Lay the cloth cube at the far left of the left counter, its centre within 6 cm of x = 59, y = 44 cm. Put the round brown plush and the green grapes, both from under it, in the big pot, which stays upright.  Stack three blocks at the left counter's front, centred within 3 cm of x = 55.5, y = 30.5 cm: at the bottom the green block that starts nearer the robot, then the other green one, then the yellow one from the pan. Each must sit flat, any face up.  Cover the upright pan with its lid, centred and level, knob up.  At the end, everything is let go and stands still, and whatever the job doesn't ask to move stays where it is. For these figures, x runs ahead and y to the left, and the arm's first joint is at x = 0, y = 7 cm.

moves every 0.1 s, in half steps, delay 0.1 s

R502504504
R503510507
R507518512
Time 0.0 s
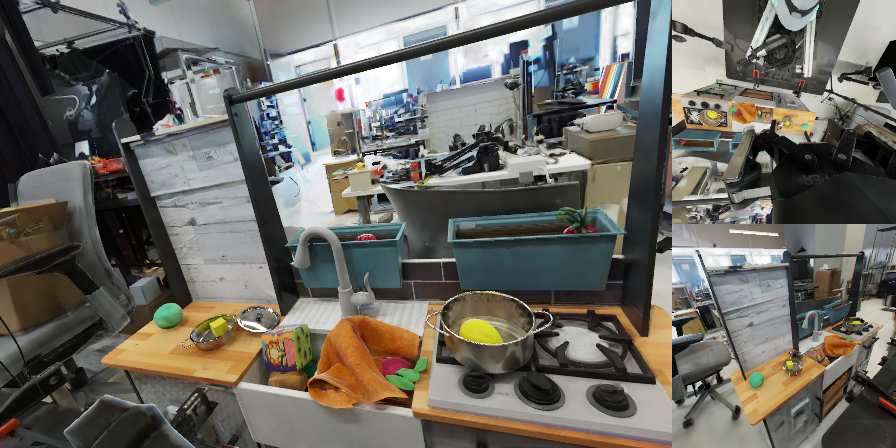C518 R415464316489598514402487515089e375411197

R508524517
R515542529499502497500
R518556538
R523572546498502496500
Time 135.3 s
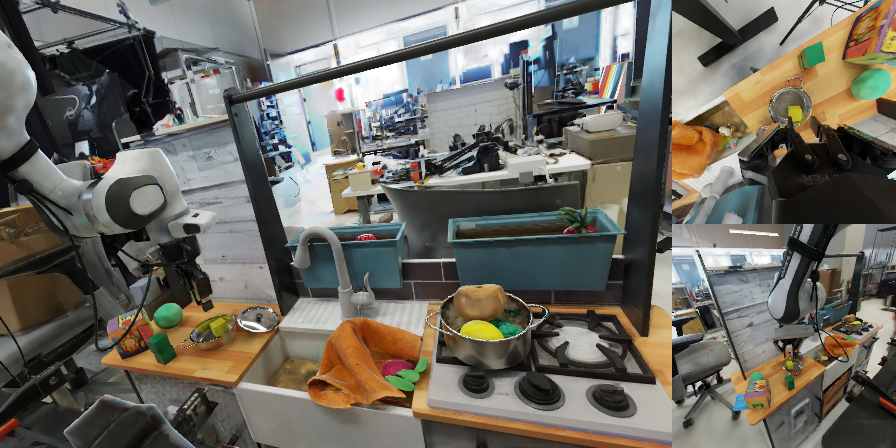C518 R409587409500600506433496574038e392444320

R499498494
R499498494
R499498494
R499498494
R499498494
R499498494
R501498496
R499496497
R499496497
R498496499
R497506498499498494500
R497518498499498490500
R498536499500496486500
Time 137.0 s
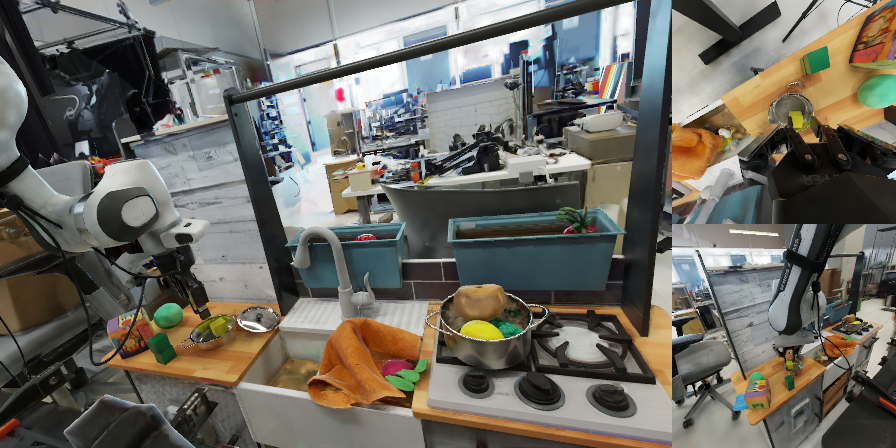C518 R406592407505600506432499574038e388446322

R522544517500498493500
R522536521500498493500
R518532524501498496500
R516532523
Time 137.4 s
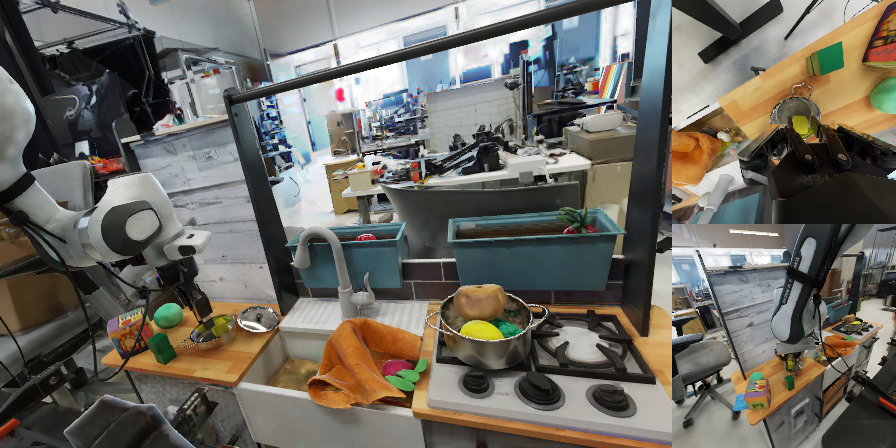C518 R408597406507600506433500574038e387450323

R516536520
R517538518
R517538518
R517532518
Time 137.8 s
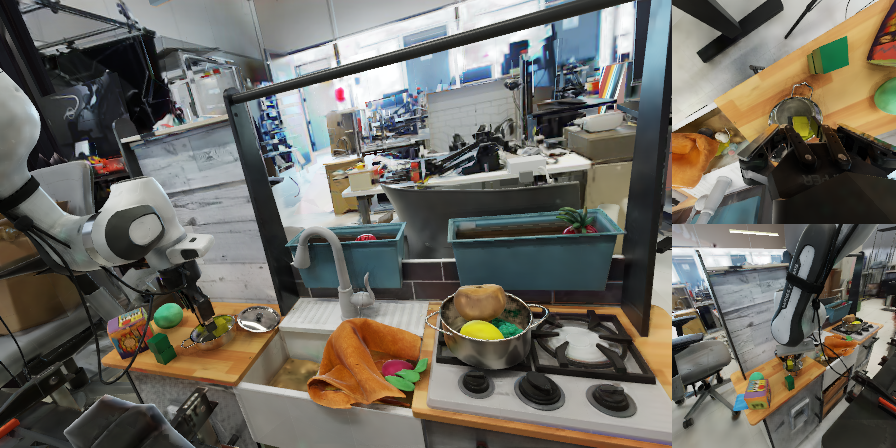C518 R408600406507600506432500574038e387452324

R514526519
R514520519
R512518518
R512516515
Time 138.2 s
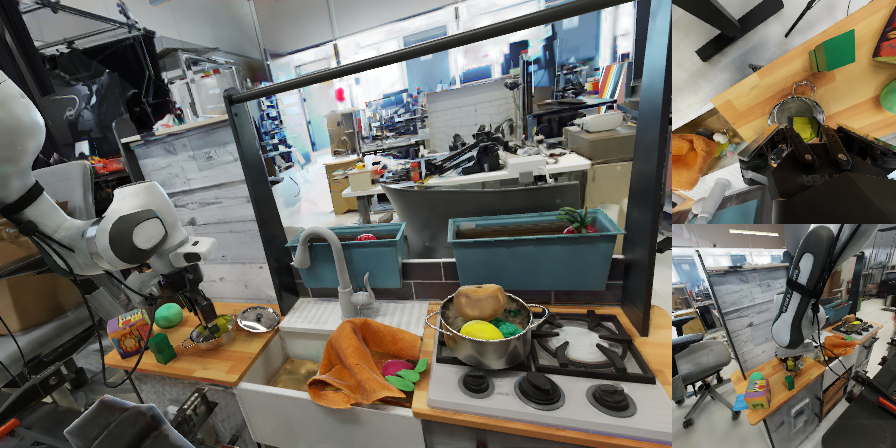C518 R409602407507600506432500574038e387454324

R508512510
R503506507
hold
R496498499
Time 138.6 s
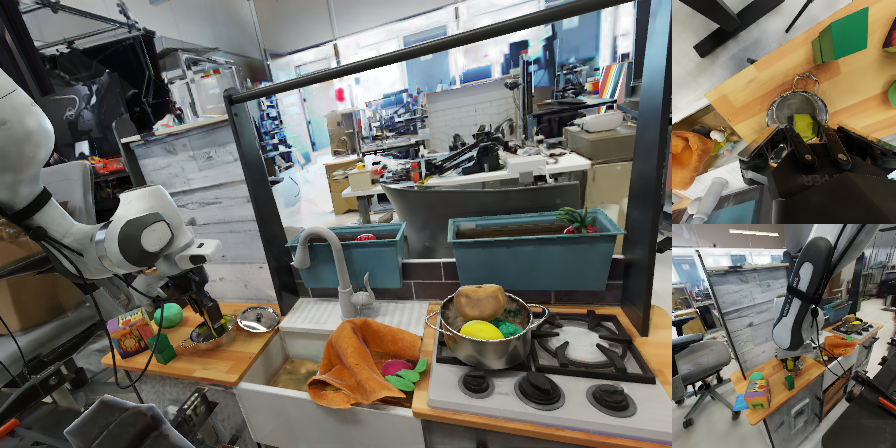C518 R410604409509599507432501573038e388457325

R495496497
R494496494
R494496494
R497496493
R499496494
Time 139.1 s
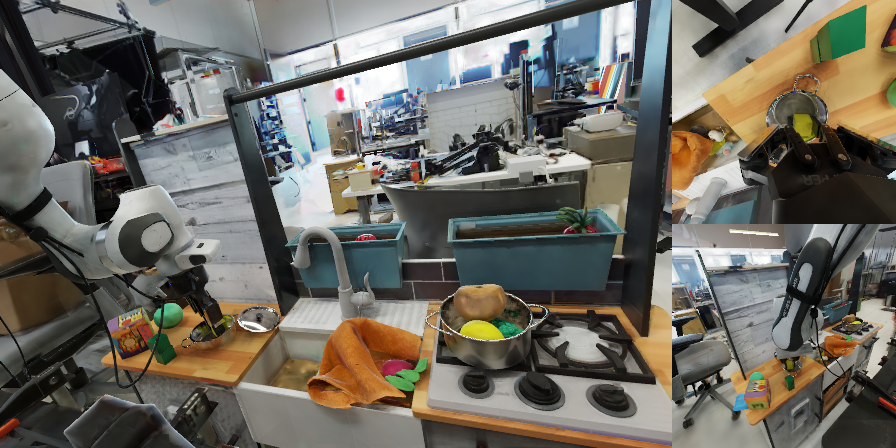C518 R410604409508599507432501573038e388458325

R499496494
R501496496
R499494497
R499494497
R499494497
R499496497
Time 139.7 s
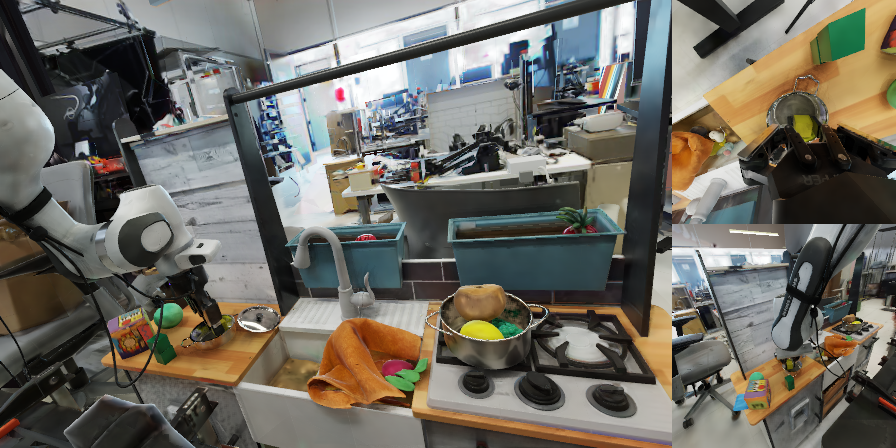C518 R410604409508599506432501573038e388457325

R501498496
R501500496
R501500496
R501500496
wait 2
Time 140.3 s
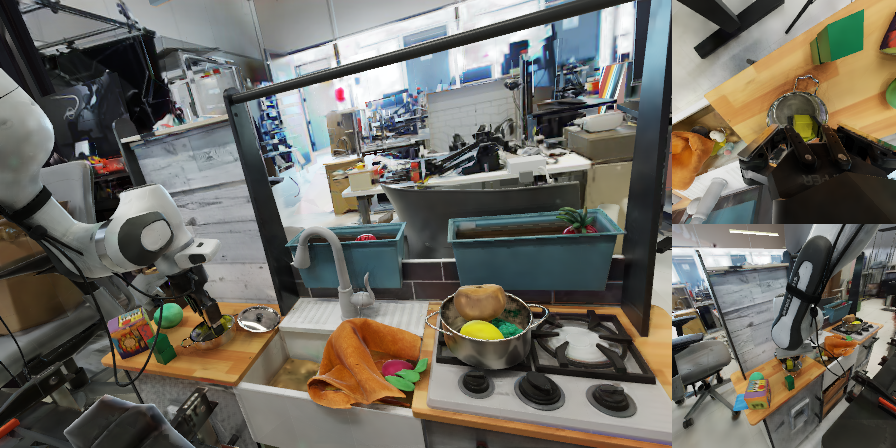C518 R410604409508599506432501573038e388457325

hold
hold
R500500500500498500462
R500500500500498500462
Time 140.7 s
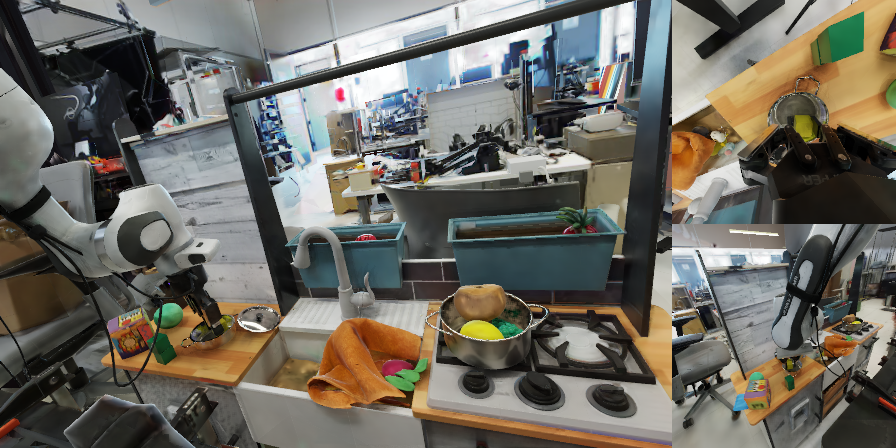C518 R410603409508599506432501573038e388457325

R500500500500498500465
R499500502500498500471
R499500502500498500471
R499500502500498500471
R500488500
R499478497
R498456492
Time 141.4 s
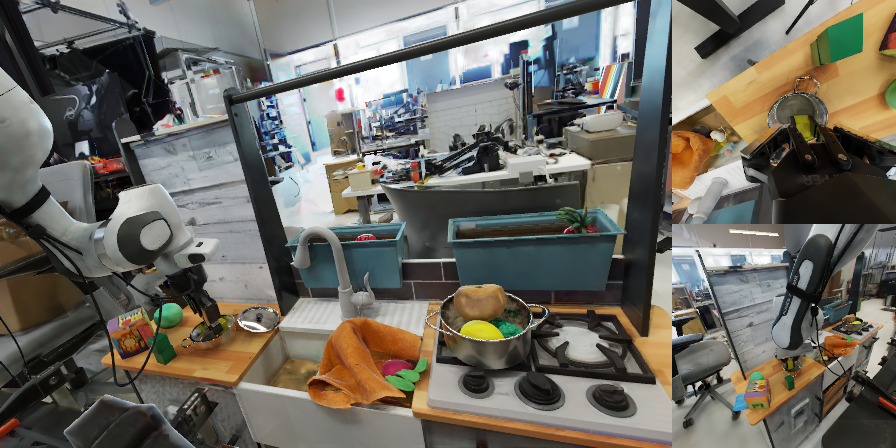C518 R410603409508599506432501573029e388456325

R499438487
R498412482
R495394478
R469390460498492499490
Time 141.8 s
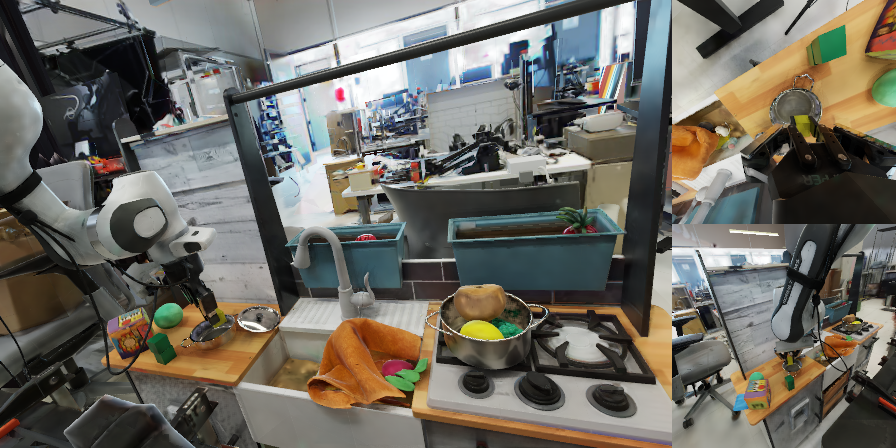C518 R410595409508599507432500573029e388449323

R443392444497484498490
R420426433496476499490
R411458432496472499490
R418482439497470501490
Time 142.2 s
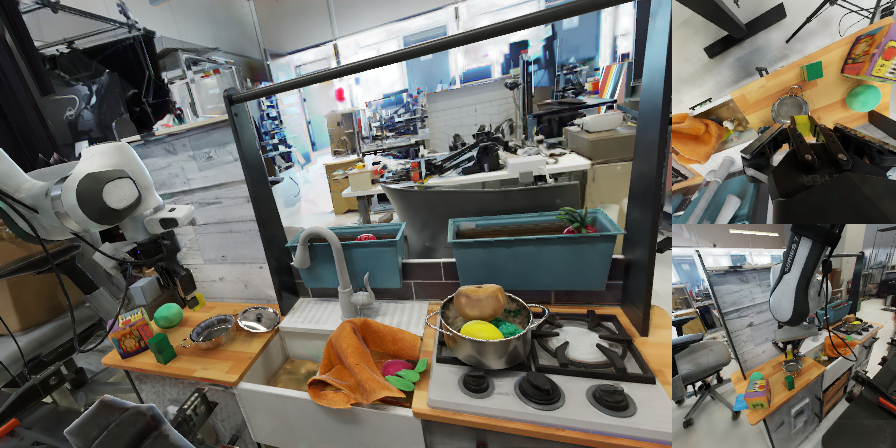C518 R402581403506600507426500567029e386436317

R439496455501474498490
R455500470504478498490
R467500481504482498490
R472498489504486498490
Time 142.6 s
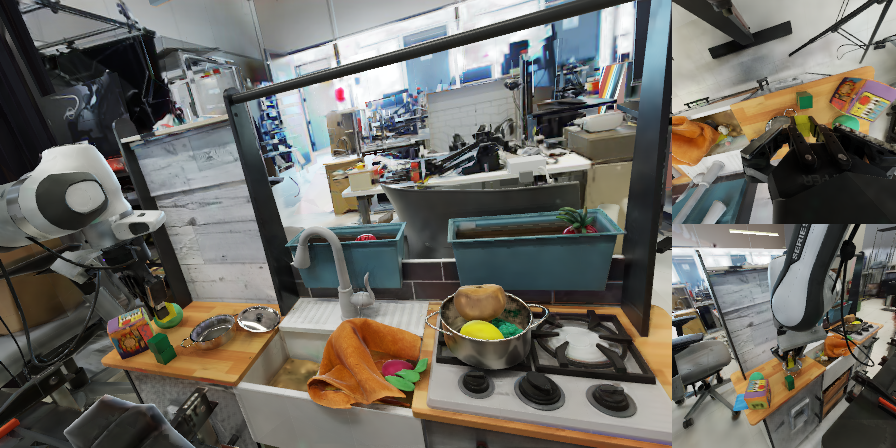C518 R391581395505600505418501557029e382431314

R477496495506488499490
R481494500506490499490
R483494501506492499490
R486494503506492499490
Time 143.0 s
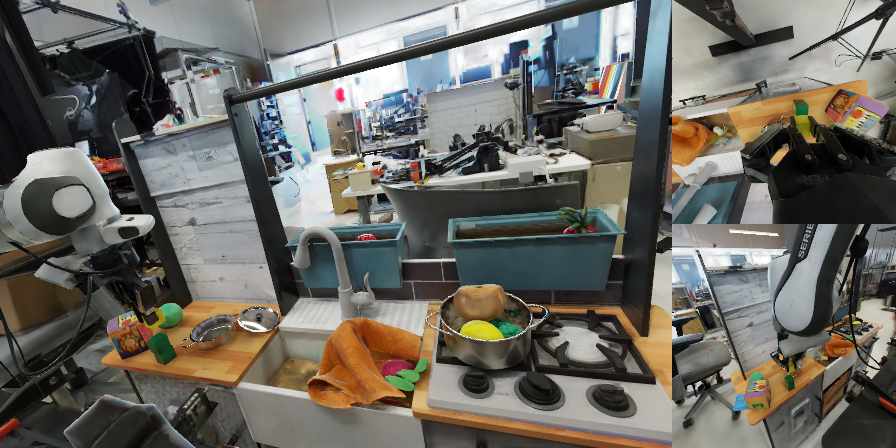C518 R387581392504600505415501552029e382430313

R486496503506492499490
R486496503506492499490
R490496505504494498490
R495496508504496498490
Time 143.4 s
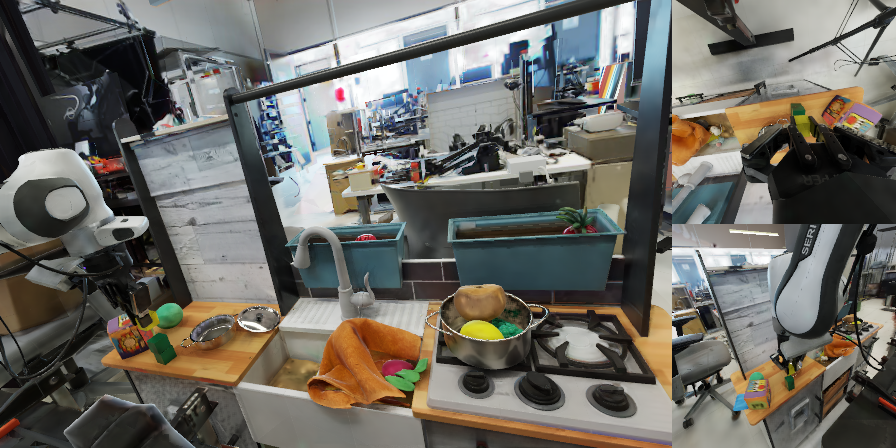C518 R384581391503600505413500549029e381429312

R500496512
R502496511
R504496512
R504496512
R504496512
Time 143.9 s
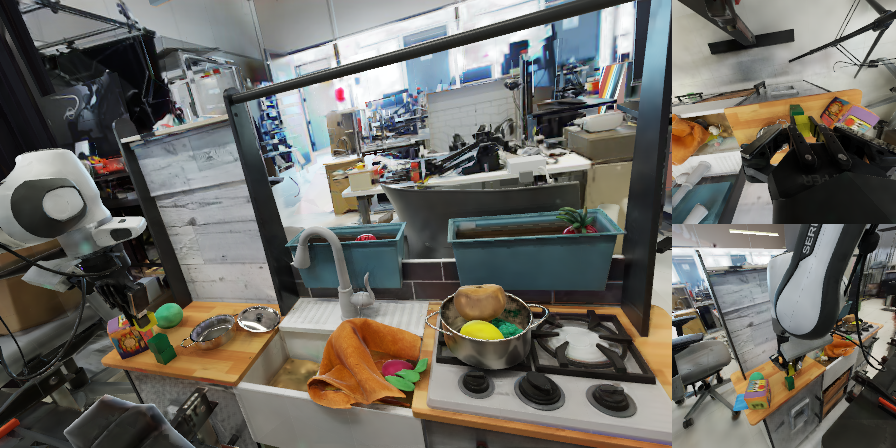C518 R383581391503600506412500548029e381429312

R503498509
R503500507
R502500504
hold
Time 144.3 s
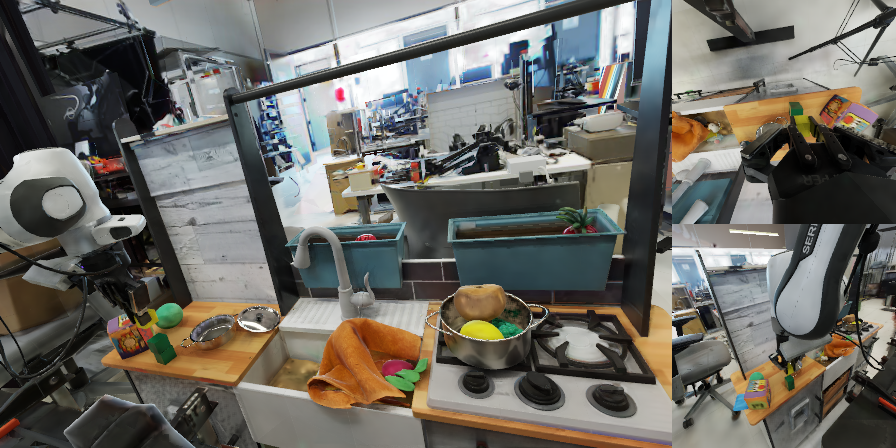C518 R384580392504600507412500547029e380429312

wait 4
R499512502502502501490
R501520503
R501532503503504499490
R501538503
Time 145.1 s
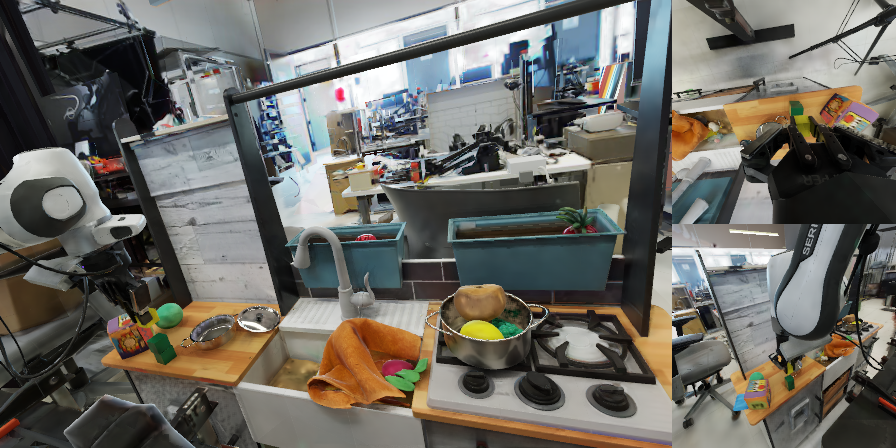C518 R384580392504600508412500547029e380429312

R501540503
R501536506
R500532507
R498530511503506499490
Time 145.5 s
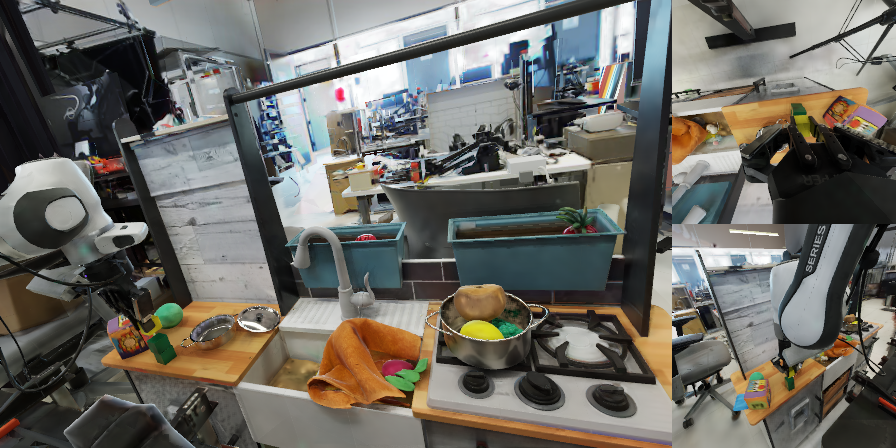C518 R385584391505600508412501547029e380432314

R498530511502506501490
R498530511
R498526511
R497520512
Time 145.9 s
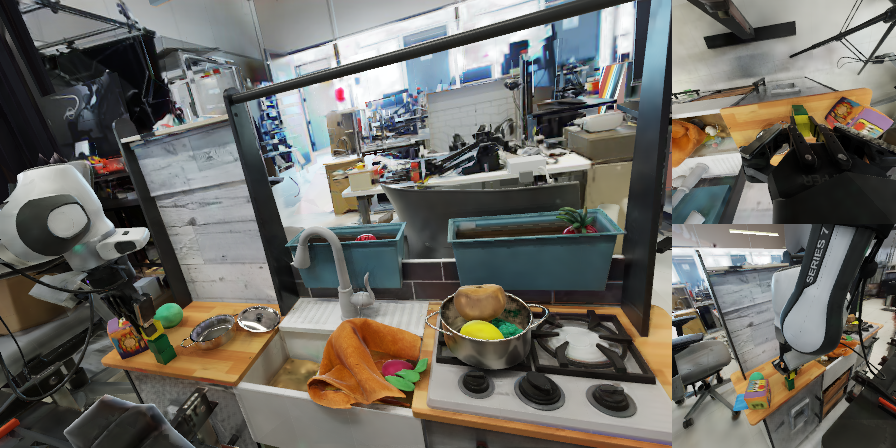C518 R385587391505599509412500547029e380433315

R497516512
R497512512
R496512509
R496510507
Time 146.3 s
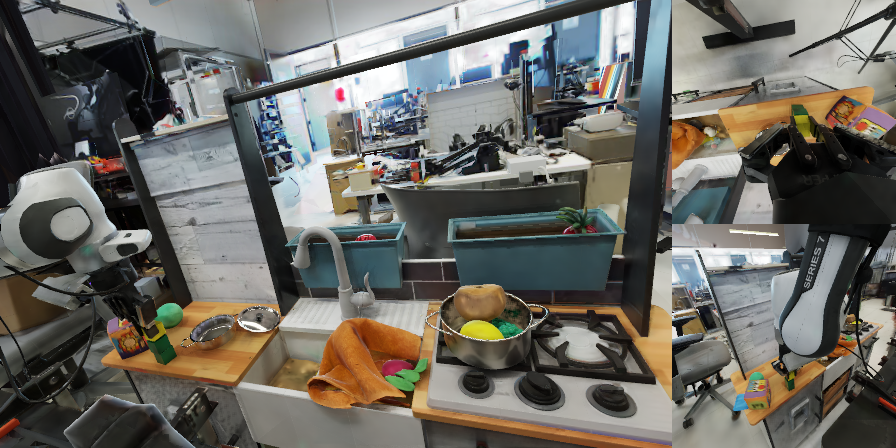C518 R385588392505599509413500548029e379435316

R496506502
R496502499
hold
hold
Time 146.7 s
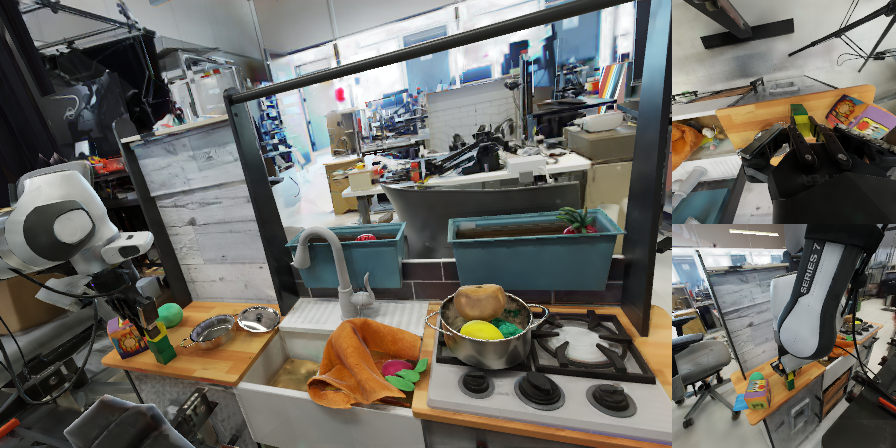C518 R385589393505599509413500549029e379436316

hold
hold
R499498497500500500526
R499498497500500500526
R499498497500500500526
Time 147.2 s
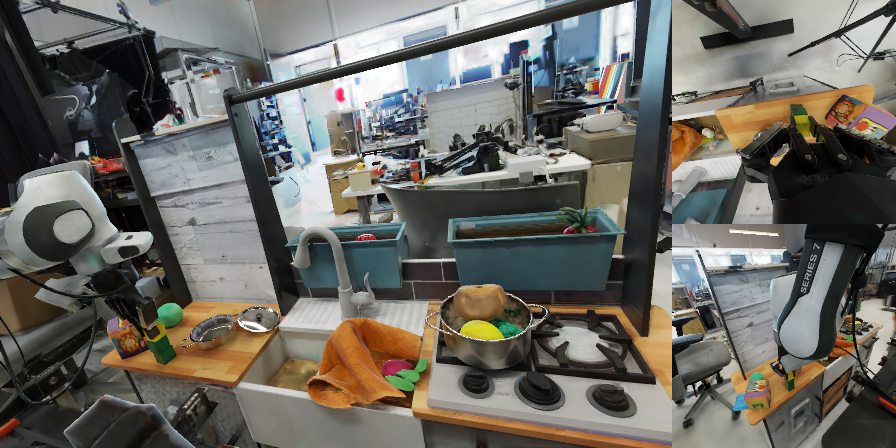C518 R384589393505599509413500549033e379436316

R501498498500500500518
R502498497500500500509
R504498498
R504498498
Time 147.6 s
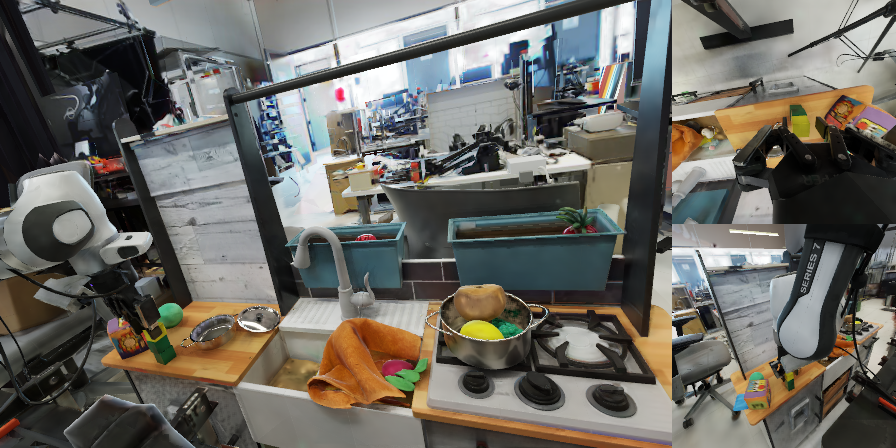C518 R384589393505599509413500549055e379436316

R504498498
R504498498
R504498498
R504498498
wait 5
R498486499
R498474496
R497452493
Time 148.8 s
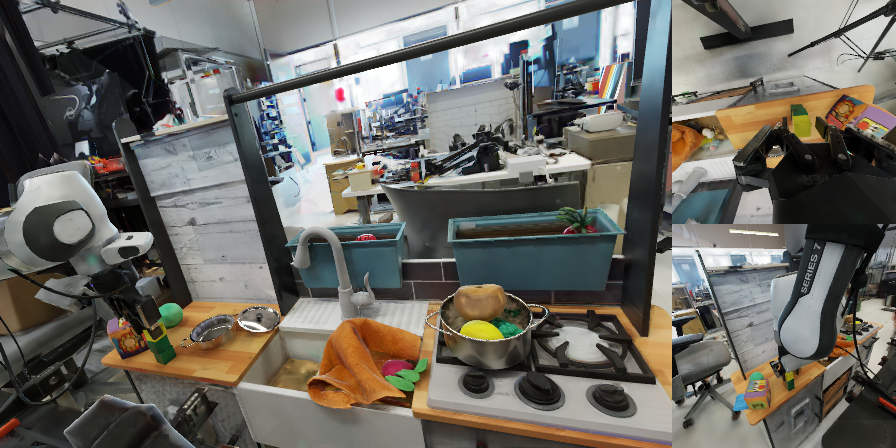C518 R384589393505599509413500550055e379435316

R498432492
R524428496502500501486
R551432502502500504486
R553450499499500504489
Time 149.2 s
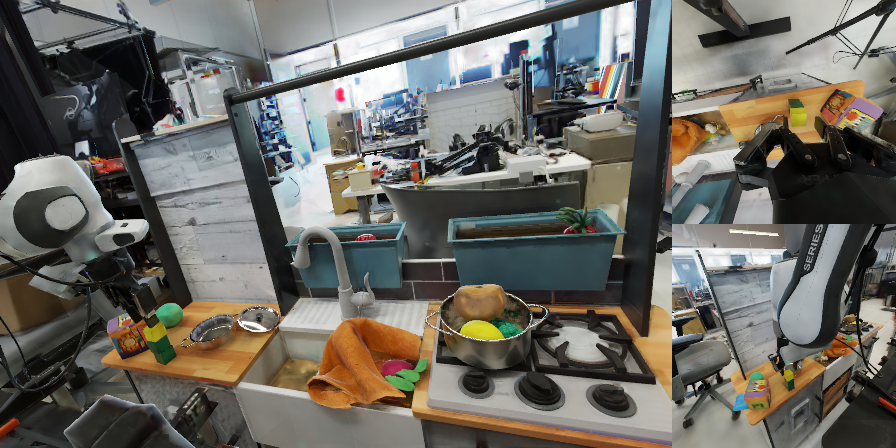C518 R385581394504599512413498550047e381431313

R570472503502500508500
R574488508502500511500
R578496515506500513500
R558498517505498510500
